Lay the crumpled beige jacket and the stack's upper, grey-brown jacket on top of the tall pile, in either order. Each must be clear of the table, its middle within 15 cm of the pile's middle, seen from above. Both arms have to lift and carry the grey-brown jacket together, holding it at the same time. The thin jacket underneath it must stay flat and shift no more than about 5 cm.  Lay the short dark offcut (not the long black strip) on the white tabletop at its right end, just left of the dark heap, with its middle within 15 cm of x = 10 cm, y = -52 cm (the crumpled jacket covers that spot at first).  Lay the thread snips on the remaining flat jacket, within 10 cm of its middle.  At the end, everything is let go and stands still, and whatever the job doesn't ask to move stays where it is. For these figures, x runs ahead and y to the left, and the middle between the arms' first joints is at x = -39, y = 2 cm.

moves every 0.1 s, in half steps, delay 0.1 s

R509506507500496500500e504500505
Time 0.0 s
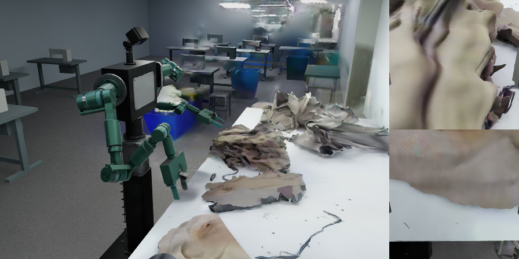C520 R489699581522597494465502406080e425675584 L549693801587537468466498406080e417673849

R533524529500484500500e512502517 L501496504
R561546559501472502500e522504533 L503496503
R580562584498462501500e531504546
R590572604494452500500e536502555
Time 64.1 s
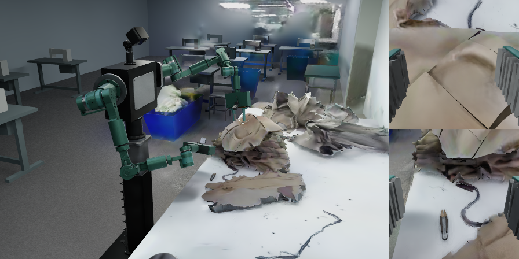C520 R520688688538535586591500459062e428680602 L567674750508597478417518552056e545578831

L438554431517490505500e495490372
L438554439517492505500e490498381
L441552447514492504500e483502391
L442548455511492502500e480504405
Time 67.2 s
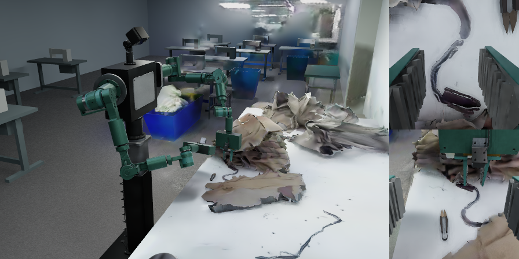C520 R520688688538535586591500459062e428680602 L553726730500600500411501546033e539605781

L514522510499506498500
L512522511499504498500
L513524512499504498500
L515524512499504498500
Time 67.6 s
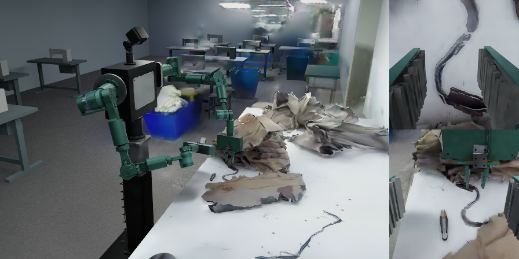C520 R520688688538535586591500459062e428680602 L556731732502600499413502550033e539609782

L512520511499504498500
L512520509499504498500
L514522510497504499500
L512520511
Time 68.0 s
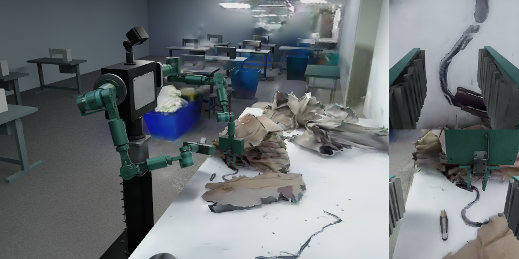C520 R520688688538535586591500459062e428680602 L558736734503600498415504552033e539613783

L510518509499502498500
L509516507
L509514507499504498500
L509514507
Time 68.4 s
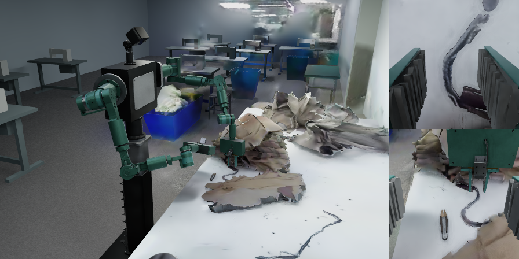C520 R520688688538535586591500459062e428680602 L561739735505600497416506554033e540616785

L506512506
L506512504499502498500
L506510504
L503506503
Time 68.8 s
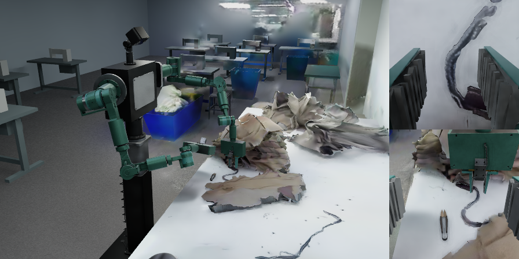C520 R520688688538535586591500459062e428680602 L562741736505600496417507555033e540617785

L503506503
L505508502500502500500
L505508502
L503506503
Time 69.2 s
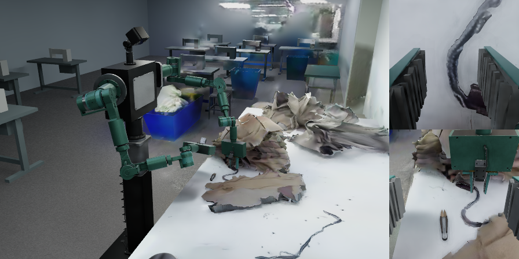C520 R520688688538535586591500459062e428680602 L564743737506600497418507556033e540619786

L504506505499502498500
L504508505
L505508502
L505508502
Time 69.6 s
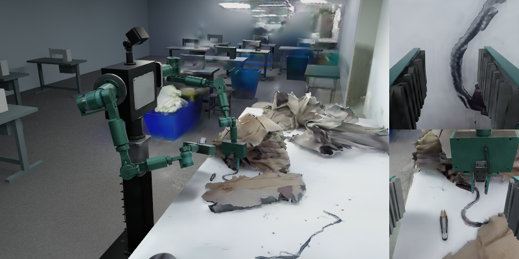C520 R520688688538535586591500459062e428680602 L564745738506600496418508557033e539620786

L506508504500502500500
L504508505
L503506503
hold
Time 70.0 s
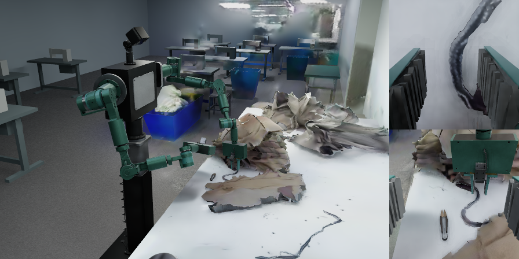C520 R520688688538535586591500459062e428680602 L566746739507600496419508558033e539622786

hold
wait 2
L499506503
L501512504
L501514504
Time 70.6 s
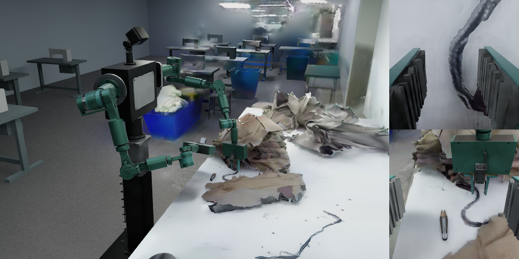C520 R520688688538535586591500459062e428680602 L566747740507600496419508559033e539623787

L499512504
L501510502
L501510502
L501508502
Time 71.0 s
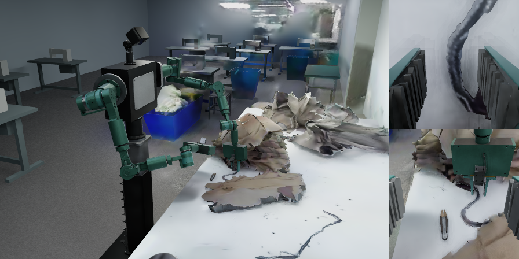C520 R520688688538535586591500459062e428680602 L566750741507600496419508558033e538625787

L501506502
L500508500
L500510500
L498510501
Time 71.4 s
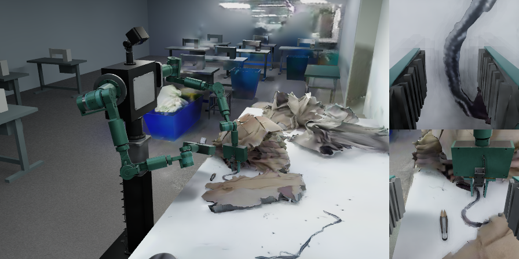C520 R520688688538535586591500459062e428680602 L566751741507600496419508558033e538627787

L500510500
L500510500
L500510500
L500508500
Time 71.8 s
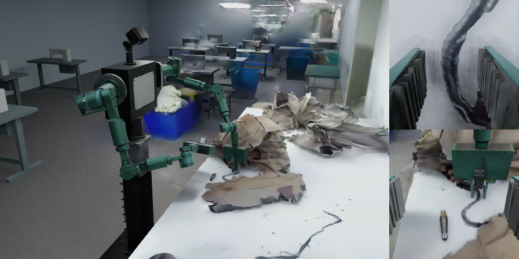C520 R520688688538535586591500459062e428680602 L567753740507600496419508558033e537629787

L499506498
L499506498
L501506497
L501506497
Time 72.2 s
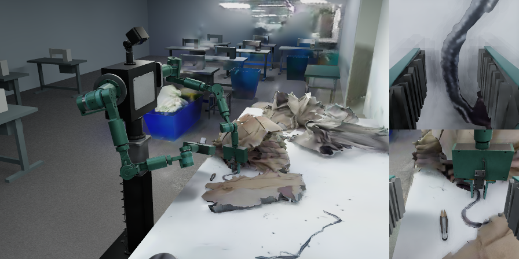C520 R520688688538535586591500459062e428680602 L567753740507600496419508558033e537629786

L501506497
L503506497
L502506495
L501506497
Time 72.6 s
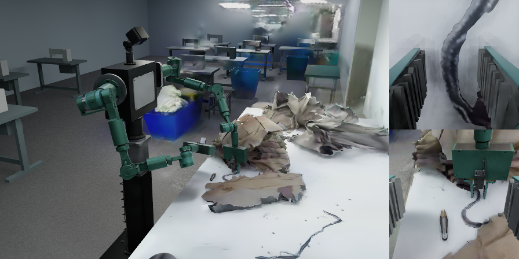C520 R520688688538535586591500459062e428680602 L567753740507600496419508558033e537629787

L499506498
L501506496
L501506497
L501506497
L501506497
L502506495
L501506497
L499506498
L499506496
L501506497
L503506497
L501502497497500499467
L501496497497500499467
L507496489495502498477
L502496495497500499477
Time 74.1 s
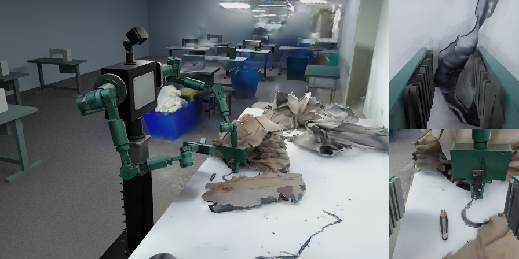C520 R520688688538535586591500459062e428680602 L566753741506600496419508558023e538628787

L501498497500498500477
hold
hold
hold
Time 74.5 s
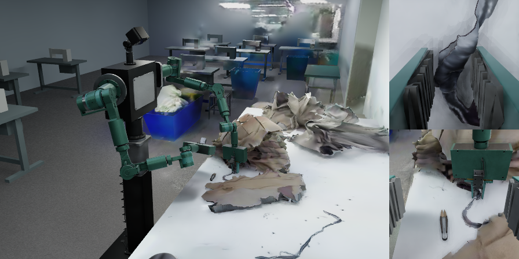C520 R520688688538535586591500459062e428680602 L566753741507600495419508558023e538627787

hold
L499490498
L498478494
L500472494
L501472496
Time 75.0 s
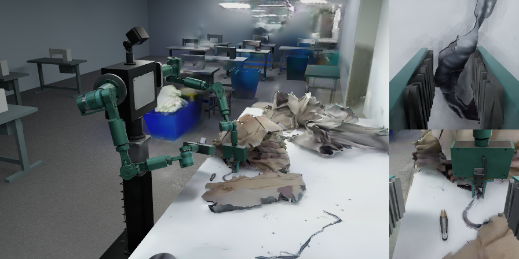C520 R520688688538535586591500459062e428680602 L565748739507600495419508558023e539624787

L501480497
L501480496
L498474494
L497472492
